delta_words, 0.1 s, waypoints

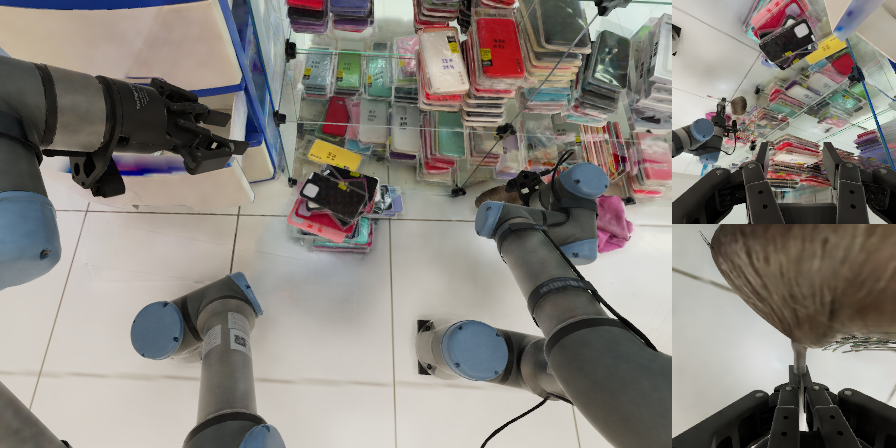R 484 901 299, -1 100 1, 94 1 34, 4. L -147 418 281, 56 74 36, -54 0 84, 50. Camera 945, 0 94 33, 100 -1 0

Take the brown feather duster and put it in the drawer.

R left 62 up 56 near 16 tipaway 2 cw 8 tipleft 3 close 4 L right 1 up 1 tipaway 0 close 1
